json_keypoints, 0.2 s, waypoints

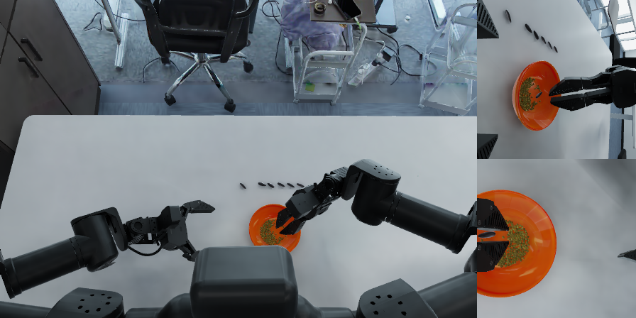R 284 -134 69, -25 42 -87, 86 51 0, 14. L 275 41 92, 17 -85 -50, -98 -19 0, 108. Camera 11 3 1150, 41 -1 -91, -2 -100 0
{"right": {"points": [313.4, -184.5, 173.5, 269.3, -142.1, 68.9, 298.3, -125.1, 69.0]}, "left": {"points": [254.6, 142.5, 151.9, 212.2, 28.3, 91.6, 337.6, 53.0, 92.0]}}

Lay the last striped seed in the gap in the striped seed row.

{"right": {"points": [310.4, -183.9, 167.9, 265.8, -140.5, 63.9, 294.6, -123.7, 63.9]}, "left": {"points": [255.5, 142.7, 152.1, 213.4, 28.5, 91.8, 338.1, 53.1, 92.1]}}
